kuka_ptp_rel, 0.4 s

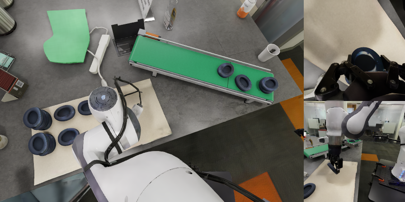R joints 30 9 6 -134 5 147 -34, 424 316 103, 1 8 -100, -90 44 3, 77. Camera 291 202 818, 32 -9 -94, -1 -100 9

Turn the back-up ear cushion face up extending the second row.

PTP_REL {A1 -3.33, A2 1.84, A3 6.47, A4 -0.13, A5 25.63, A6 6.14, A7 -32.45}
GRIP(37.5)
